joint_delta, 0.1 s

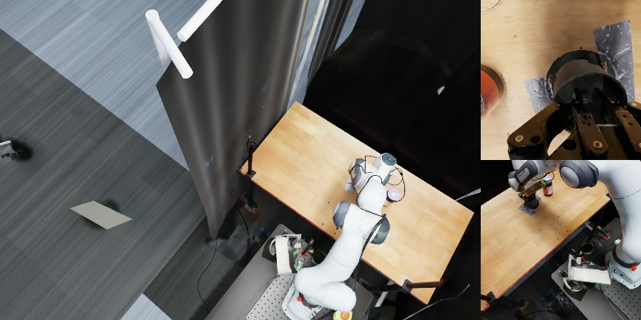R joints 17 41 -8 -97 9 139 4, 669 115 43, 0 0 -100, 1 100 0, 18. Camera -253 241 1870, 28 25 -93, 66 -75 0

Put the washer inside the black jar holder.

R501496499494497500502483
